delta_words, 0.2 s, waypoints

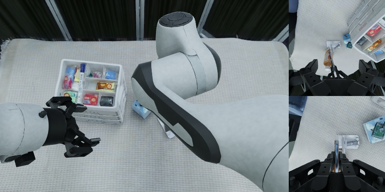R 104 658 218, 11 96 -25, -43 28 86, 9. L -133 528 124, 46 86 23, -45 0 89, 85. Camera 884, 1 93 36, 100 -1 0

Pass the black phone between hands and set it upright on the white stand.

R right 4 down 26 away 6 tipaway 1 ccw 1 tipright 1 close 9 L right 1 tipaway 0 open 1
